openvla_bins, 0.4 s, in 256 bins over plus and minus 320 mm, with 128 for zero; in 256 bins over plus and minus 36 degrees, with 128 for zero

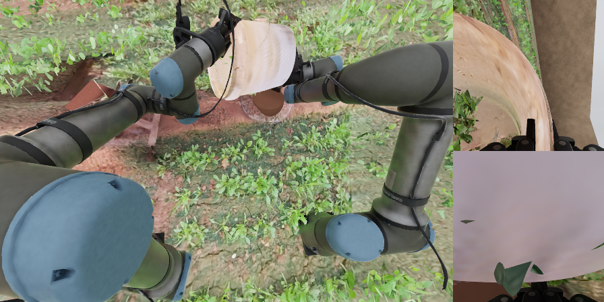R 159 -313 842, -95 12 28, -1 -93 36, 1. L 28 -379 543, 53 -74 42, 14 -41 -90, 13. Camera 775, -3 -37 -93

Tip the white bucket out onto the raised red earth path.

133 126 128 128 128 128 0 127 131 132 131 138 127 0
